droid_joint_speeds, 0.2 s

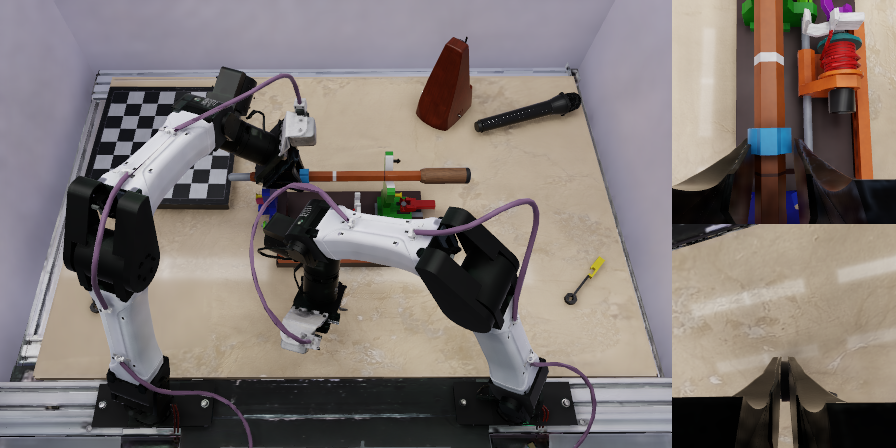R joints 59 117 86 -69 -26 -108, 139 20 34, -47 9 -88, 25 97 -4, 6. L joints -19 112 93 -48 50 59, 374 57 140, -1 -81 -59, -100 0 3, 27. Camera -165 -13 957, 48 1 -88, 0 -100 -1

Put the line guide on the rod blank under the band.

[0.00, 0.00, 0.01, -0.01, -0.02, -0.01, 1.00, 0.00, 0.00, 0.00, 0.00, 0.00, 0.00, 0.82]
